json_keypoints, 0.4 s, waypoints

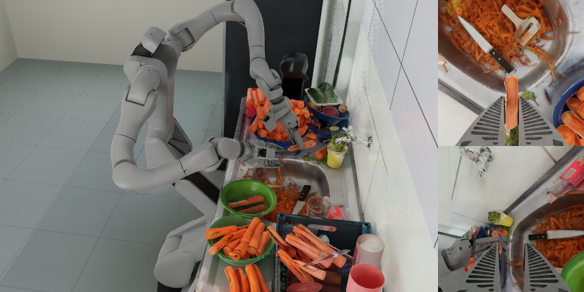R 249 -99 295, 60 63 -49, 0 -62 -79, 50. L 320 104 224, 46 2 -89, -55 79 -26, 26. Base. Camera 288 -1573 1344, -16 81 -56, 98 19 0
{"right": {"points": [177.0, -175.2, 354.5, 248.4, -77.7, 322.6, 248.6, -120.9, 267.6]}, "left": {"points": [265.1, 101.3, 331.0, 307.2, 122.1, 218.2, 332.4, 85.9, 230.2]}, "base": [0.0, 0.0, 0.000]}

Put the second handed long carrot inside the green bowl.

{"right": {"points": [176.4, -174.2, 353.5, 247.7, -76.8, 321.3, 247.9, -119.7, 266.7]}, "left": {"points": [222.0, 44.0, 352.7, 274.3, 19.3, 247.0, 278.3, 1.5, 255.1]}}
